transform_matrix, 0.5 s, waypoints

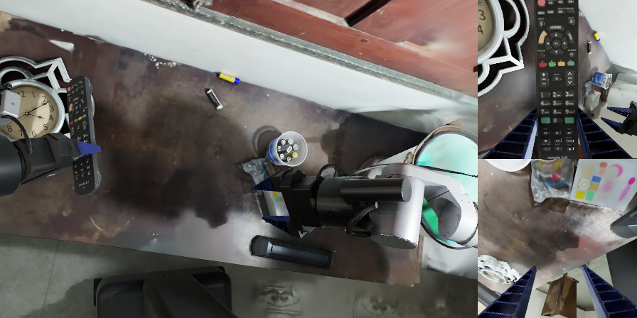R 272 -109 130, 5 38 -93, -89 -40 -21, 68. L 372 227 138, 24 -66 -71, 24 -67 70, 50. Camera 297 200 866, 8 -34 -94, -3 -94 33
right matrix: 0.446 -0.894 0.049 0.272 -0.837 -0.397 0.376 -0.109 -0.317 -0.209 -0.925 0.130; gripper: 0.068
left matrix: 0.941 0.240 0.237 0.372 0.337 -0.673 -0.659 0.227 0.002 0.700 -0.714 0.138; gripper: 0.050

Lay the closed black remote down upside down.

right matrix: 0.741 -0.657 0.139 0.317 -0.516 -0.425 0.744 -0.035 -0.429 -0.623 -0.654 0.181
left matrix: 0.924 0.315 0.216 0.330 0.291 -0.214 -0.933 0.138 -0.248 0.925 -0.289 0.167; gripper: 0.009
